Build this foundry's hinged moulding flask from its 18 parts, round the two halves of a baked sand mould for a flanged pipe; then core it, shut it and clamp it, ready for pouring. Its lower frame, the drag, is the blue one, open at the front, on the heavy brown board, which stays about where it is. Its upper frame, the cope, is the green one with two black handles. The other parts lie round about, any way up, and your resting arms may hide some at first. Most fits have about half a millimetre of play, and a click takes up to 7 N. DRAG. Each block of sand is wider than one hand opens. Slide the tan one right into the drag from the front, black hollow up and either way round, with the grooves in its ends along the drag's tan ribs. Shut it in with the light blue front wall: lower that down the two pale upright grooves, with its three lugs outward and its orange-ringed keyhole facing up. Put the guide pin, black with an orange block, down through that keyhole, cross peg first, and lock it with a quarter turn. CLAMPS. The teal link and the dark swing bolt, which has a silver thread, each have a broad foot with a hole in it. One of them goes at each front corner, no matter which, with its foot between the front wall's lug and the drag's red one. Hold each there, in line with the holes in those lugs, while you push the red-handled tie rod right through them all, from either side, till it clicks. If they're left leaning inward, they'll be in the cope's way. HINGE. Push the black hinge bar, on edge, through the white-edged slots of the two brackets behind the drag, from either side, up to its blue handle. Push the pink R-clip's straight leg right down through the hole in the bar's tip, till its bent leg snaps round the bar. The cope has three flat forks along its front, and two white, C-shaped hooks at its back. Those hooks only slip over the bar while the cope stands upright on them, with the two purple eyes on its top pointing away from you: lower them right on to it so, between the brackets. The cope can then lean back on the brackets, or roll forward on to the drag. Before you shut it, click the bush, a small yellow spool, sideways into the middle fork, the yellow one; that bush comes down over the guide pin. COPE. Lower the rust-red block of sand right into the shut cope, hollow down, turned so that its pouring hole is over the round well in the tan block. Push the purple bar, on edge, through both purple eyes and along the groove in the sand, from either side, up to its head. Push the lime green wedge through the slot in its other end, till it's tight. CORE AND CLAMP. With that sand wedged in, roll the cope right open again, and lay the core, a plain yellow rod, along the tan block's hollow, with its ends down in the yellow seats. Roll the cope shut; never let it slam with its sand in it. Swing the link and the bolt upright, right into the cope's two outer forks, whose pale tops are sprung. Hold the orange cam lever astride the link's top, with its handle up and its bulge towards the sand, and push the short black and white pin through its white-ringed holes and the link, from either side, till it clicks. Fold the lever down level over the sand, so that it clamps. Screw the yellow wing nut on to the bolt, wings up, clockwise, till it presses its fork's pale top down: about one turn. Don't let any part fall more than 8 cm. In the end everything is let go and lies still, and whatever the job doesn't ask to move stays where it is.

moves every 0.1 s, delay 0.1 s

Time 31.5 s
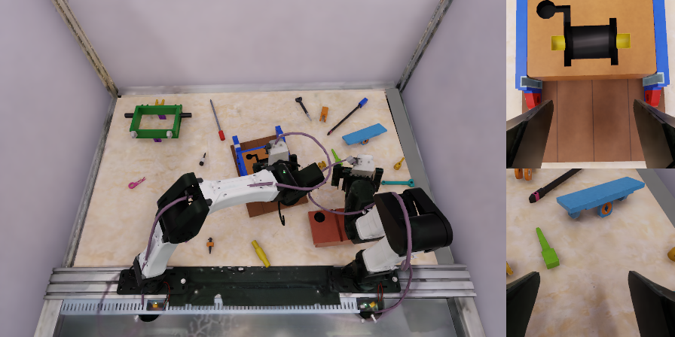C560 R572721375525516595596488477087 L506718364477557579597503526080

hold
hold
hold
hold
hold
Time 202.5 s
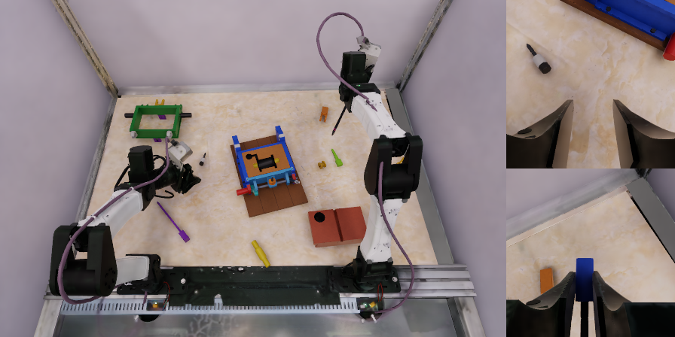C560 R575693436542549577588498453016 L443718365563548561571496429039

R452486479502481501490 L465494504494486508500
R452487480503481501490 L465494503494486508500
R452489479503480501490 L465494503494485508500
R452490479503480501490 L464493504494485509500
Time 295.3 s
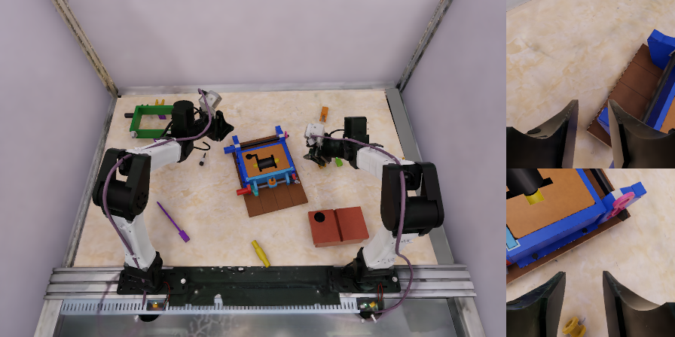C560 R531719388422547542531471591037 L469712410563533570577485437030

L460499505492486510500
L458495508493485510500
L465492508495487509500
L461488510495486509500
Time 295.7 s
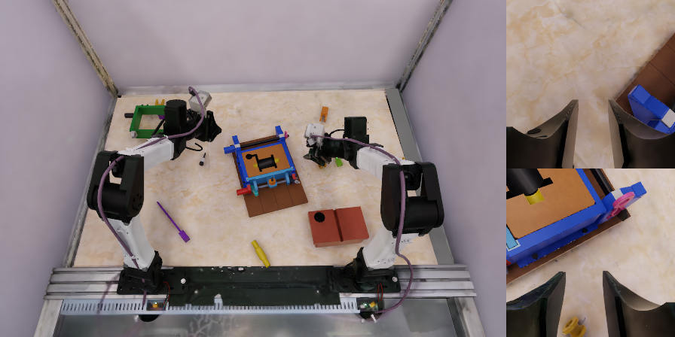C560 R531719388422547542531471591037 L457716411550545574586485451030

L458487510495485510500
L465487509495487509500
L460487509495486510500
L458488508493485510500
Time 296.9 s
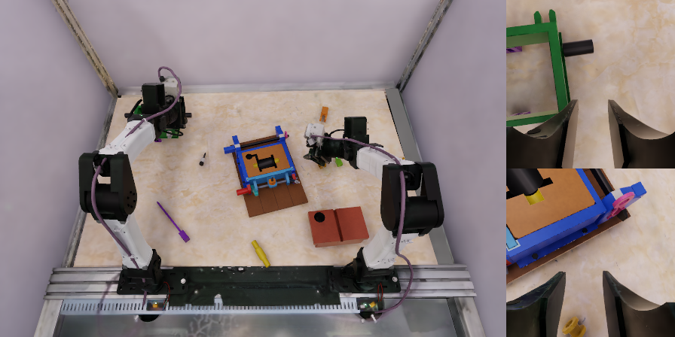C560 R531719388422547542531471591037 L429711417511562577599498487030

L482506503494493504500
L483505502495494504500
L486504502495494503500
L488503503495495503500
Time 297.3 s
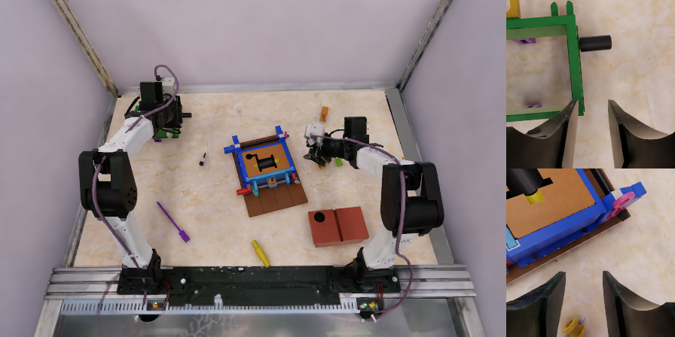C560 R531719388422547542531471591037 L424712417505566575600500493030

L487503504495495503500
L488504503496495503500
L491504502496496502500
L494505501497497502500
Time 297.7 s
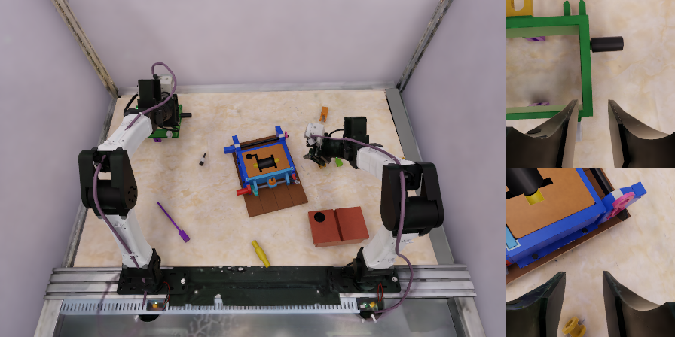C560 R531719388422547542531471591037 L422712418501567574600502497030

L497503502497498502500
L497502502
L498503502
L498502502
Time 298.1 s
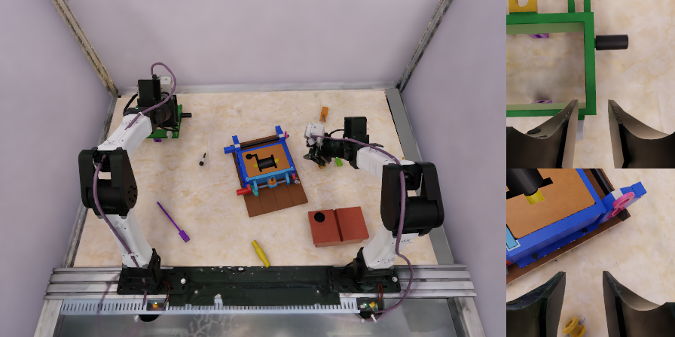C560 R531719388422547542531471591037 L421712418500568573600502498030

L499502502
L500502501
hold
hold
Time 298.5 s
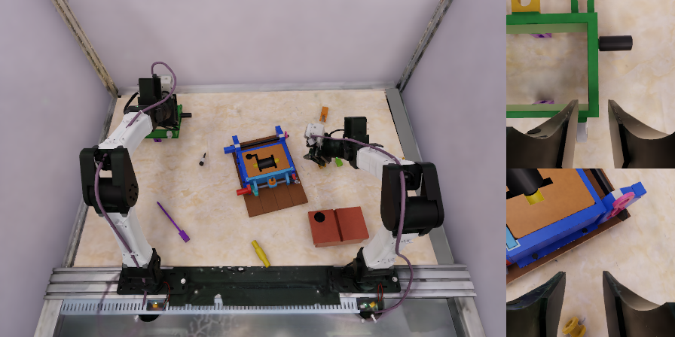C560 R531719388422547542531471591037 L420713418498569572600503499030

hold
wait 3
L501511507
L501522514
L501522514
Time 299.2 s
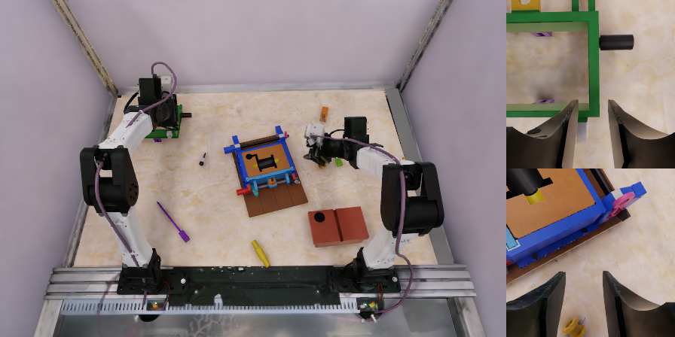C560 R531719388422547542531471591037 L420714419498570571600504499030

L501523516
L501516517503501499500
L501510520504501499500
L501506518505501499500
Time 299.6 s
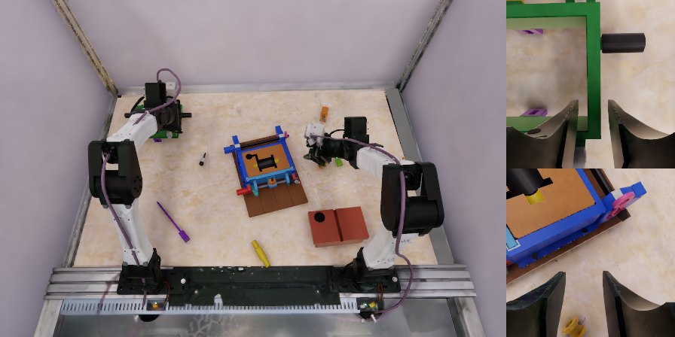C560 R531719388422547542531471591037 L420724421498573569600504499030

L501505515504501500500
L501504513504501500500
L501504513504501500500
L501504512504501500500
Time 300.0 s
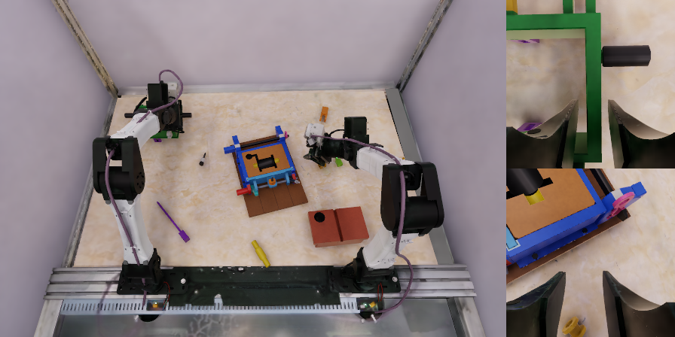C560 R531719388422547542531471591037 L420727424498572569600504499030

L501504511504501500500
L501503511504501500500
L501504511503501499500
L501503509503501499500
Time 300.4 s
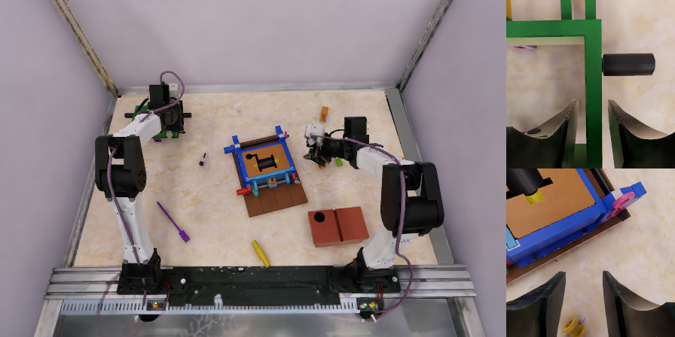C560 R531719388422547542531471591037 L420730426498572569600504499030

L501500507503501499500
L501498505503501500500
L501498505
L501498504
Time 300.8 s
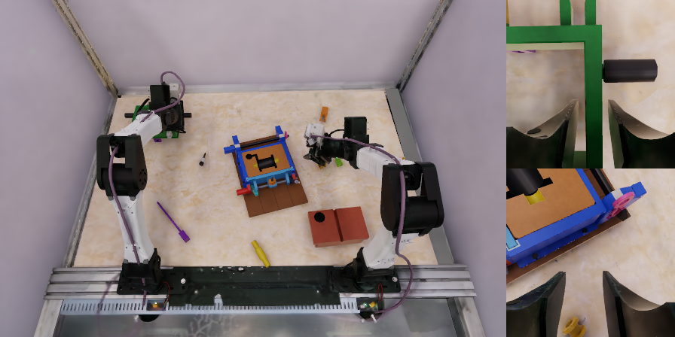C560 R531719388422547542531471591037 L420731427498572569600504499030

L501498504
L501498504
L500499502
hold
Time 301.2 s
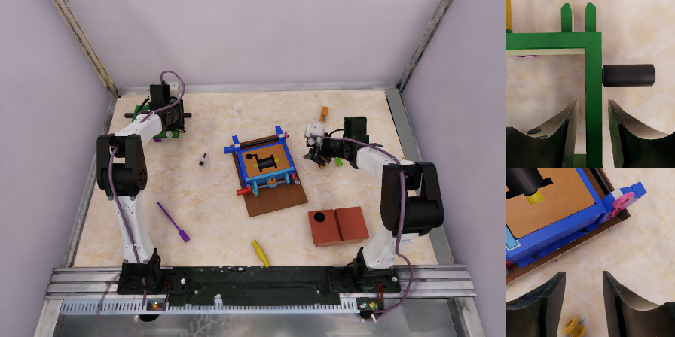C560 R531719388422547542531471591037 L420730428498570571600504499030

hold
L500502498
L500503498
L500502498
L500503498
L500503498
L500503498
L500502498
L500502498499500500470
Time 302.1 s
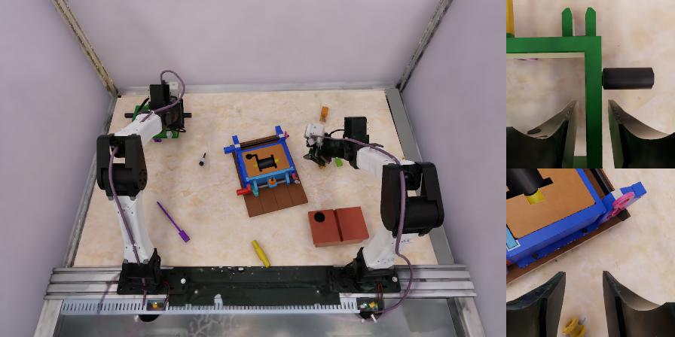C560 R531719388422547542531471591037 L420729429498570572600504499030

L500503498499500500470
L500502498499500500480
L500502498499500500488
L500502498499500500488
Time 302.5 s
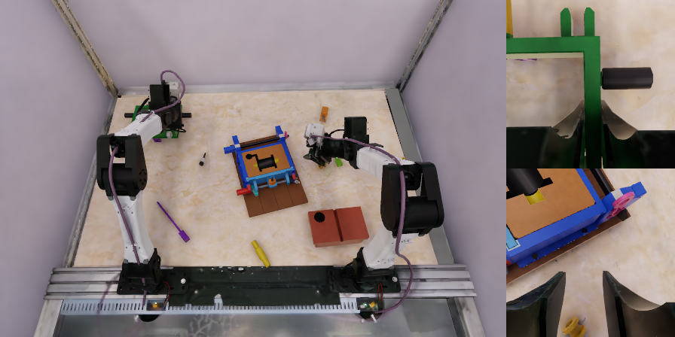C560 R531719388422547542531471591037 L420729429498570572600504499012

L500502498499500500488
L500496498
L500490498
L500478498
L500468498
L500468498
L500469500
L500470503503499500490
L500470505504499500490
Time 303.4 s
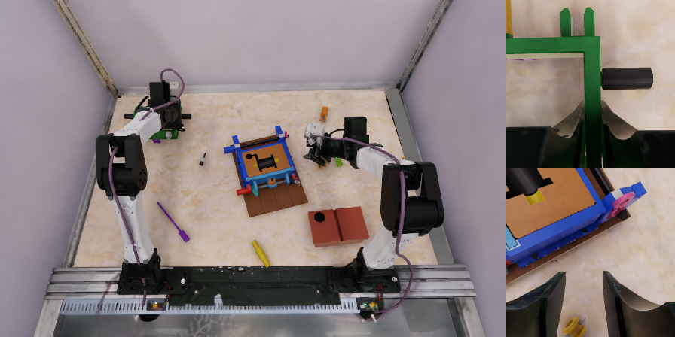C560 R531719388422547542531471591037 L420729427498573568600504499012

L500470505505499500490
L500471506505500500490
L500472508507500499490
L500473509507500499490
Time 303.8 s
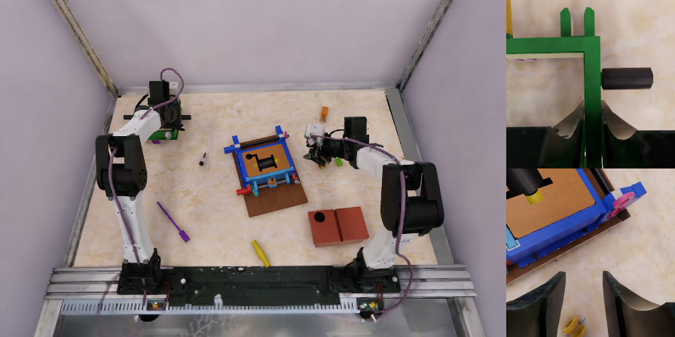C560 R531719388422547542531471591037 L420728426498575566600504498012

L500479509507499500490
L500488507505499500490
L500499505
L500505503
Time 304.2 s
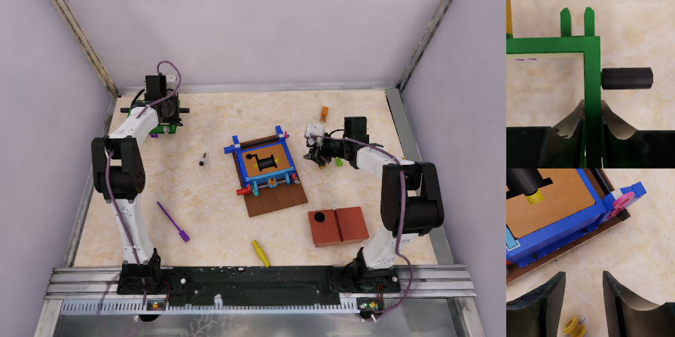C560 R531719388422547542531471591037 L420720427498571570600504499012

L501506503
L500506502
L500507501
L500508500
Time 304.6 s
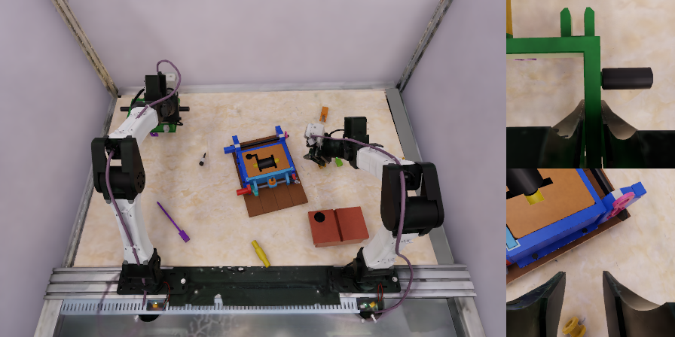C560 R531719388422547542531471591037 L420720428498569572600503499012

L500508498
L500509498
L500509498
L500509498
L507510484498496500490
L513511471498492500490
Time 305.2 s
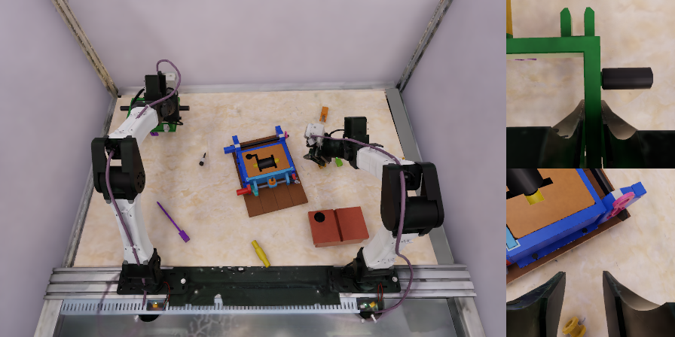C560 R531719388422547542531471591037 L420720429498569573600503499012

L515511461497488500490
L518496457500486500490
L516478463506484500490
L511477464506483500490
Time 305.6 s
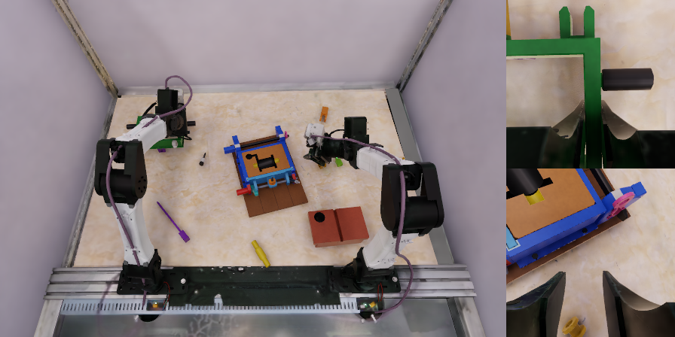C560 R531719388422547542531471591037 L427729417493574567600503506012

L507481464506481501490
L506487463504480501490
L505492462503480501490
L504499463502481501490
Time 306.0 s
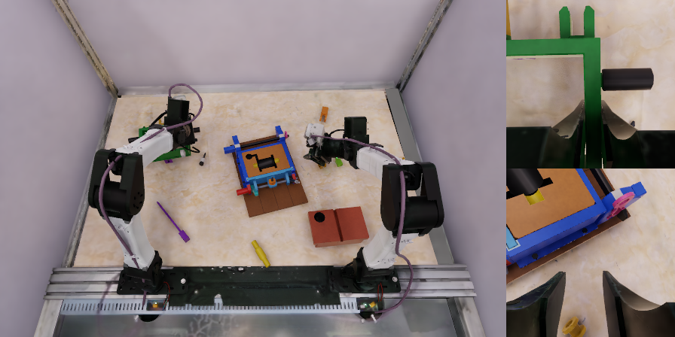C560 R531719388422547542531471591037 L434726404484572567598502521012

L501504465502482502490
L496504474501486503490
L491506484501489503490
L489504493502492503490
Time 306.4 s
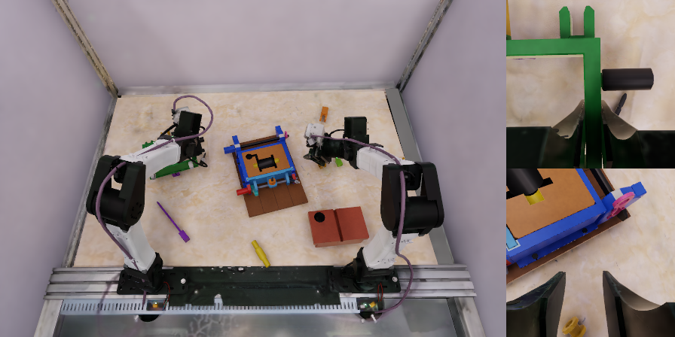C560 R531719388422547542531471591037 L437729397479573565595501530012

L488502495502494503490
L490502494501496503490
L491502494500496503490
L491502493499497503490
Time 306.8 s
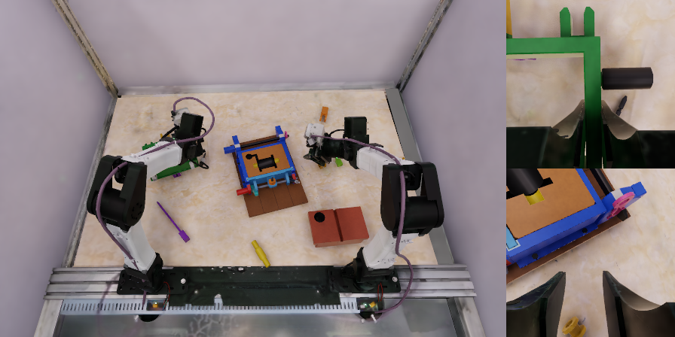C560 R531719388422547542531471591037 L437729397476571567594501533012

L491502493499497502518
L491502492499497502518
L492502492499497502517
L494501493498498502500
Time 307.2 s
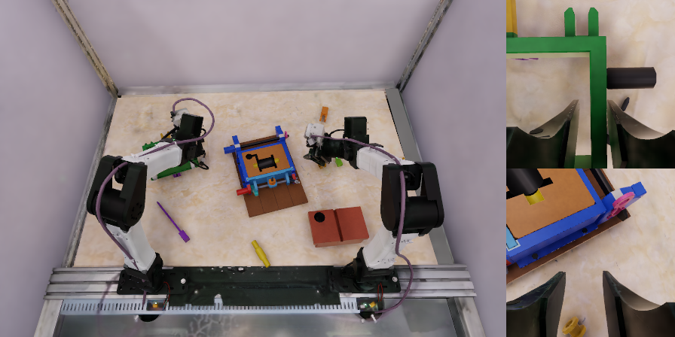C560 R531719388422547542531471591037 L436729397475570567594501534028

L496500496
L498500496
L499501496
L500497494
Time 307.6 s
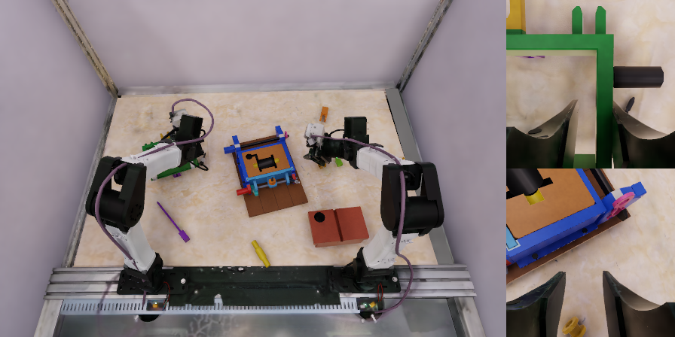C560 R531719388422547542531471591037 L435729397473569567593502536029

L501492492
L503482488
L506474485
L506479488
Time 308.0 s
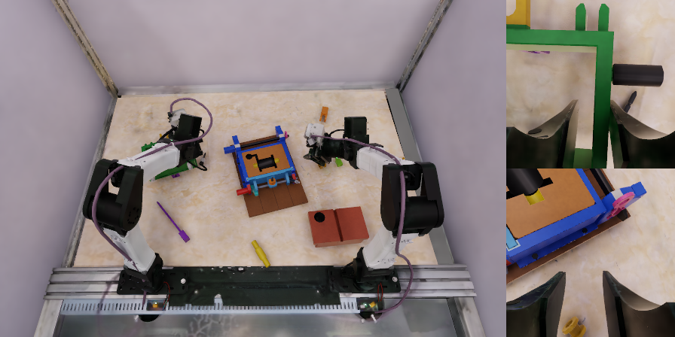C560 R531719388422547542531471591037 L434726394472570566593503536029

L506487493
L505496498
L504500500
L504500501
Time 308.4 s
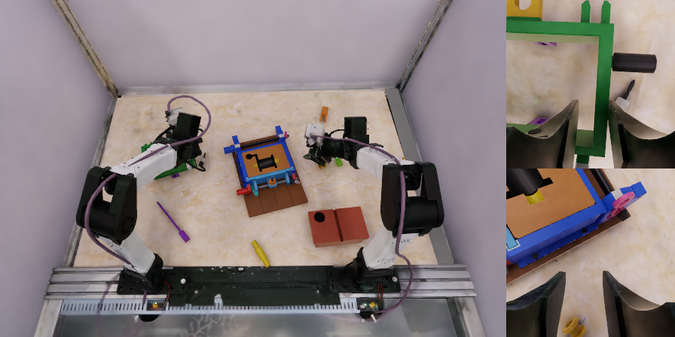C560 R531719388422547542531471591037 L435722391472570566593502537029

L504500502
L503500503
L502501503
L501502502
